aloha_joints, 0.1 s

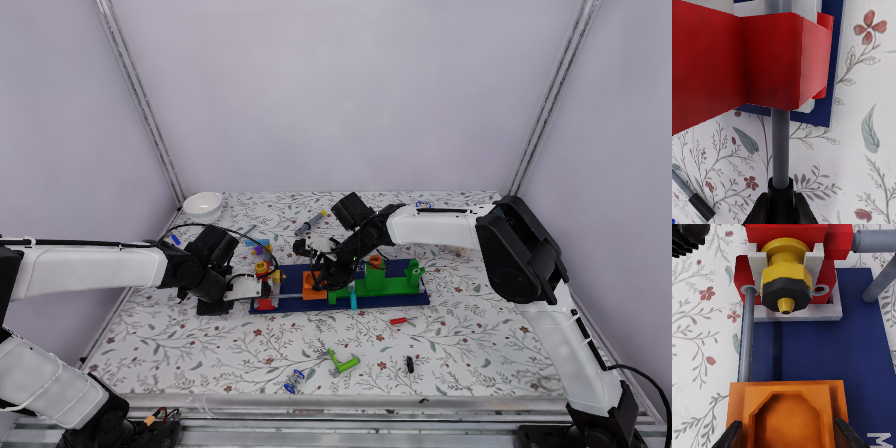R joints 46 134 105 -28 -31 -38, 328 69 71, -5 69 -72, 100 7 0, 50. L joints -29 85 43 -25 -9 59, 283 269 53, 42 -5 -91, -91 -6 -41, 12. Camera -173 6 660, 77 2 -64, 1 -100 -2
[-0.509, 1.480, 0.742, -0.443, -0.160, 1.037, 0.14, 0.803, 2.338, 1.836, -0.497, -0.549, -0.670, 0.56]

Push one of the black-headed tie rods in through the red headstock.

[-0.490, 1.509, 0.768, -0.410, -0.158, 1.056, 0.00, 0.789, 2.349, 1.859, -0.483, -0.519, -0.668, 0.08]
